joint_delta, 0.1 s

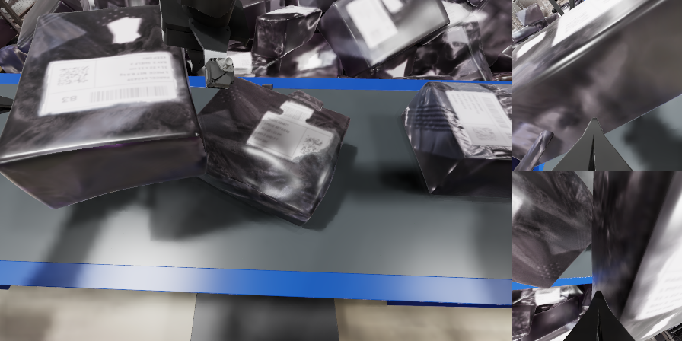R joints -95 4 86 -95 39 66 -32, 527 129 252, 15 41 -90, -31 88 35, 0. L joints 18 -76 -11 89 -7 -70 55, 463 388 228, 23 -88 -41, -88 -2 -47, 0. Torso joints 12. Base. Camera 217 26 469, 50 2 -87, 2 -100 -1

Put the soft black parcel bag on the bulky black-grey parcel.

R500500500500500500498500 L500500500500500501500500 B501490500
